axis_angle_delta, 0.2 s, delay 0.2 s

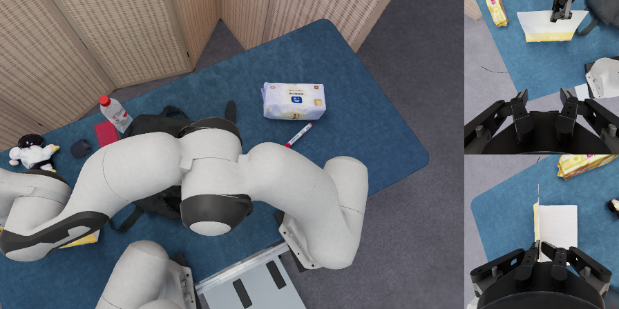R 264 479 162, -16 23 -96, 94 -25 -22, 7. L 81 566 310, 1 -3 -100, -23 -97 2, 60. Camera 26 0 1036, 26 -11 -96, -38 -92 0

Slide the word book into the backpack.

right position: 1.5 -1.2 6.6; rotation: -0.34 -0.92 -0.21 5.3; gripper: 0.0
left position: 0.0 0.0 0.0; gripper: 6.0
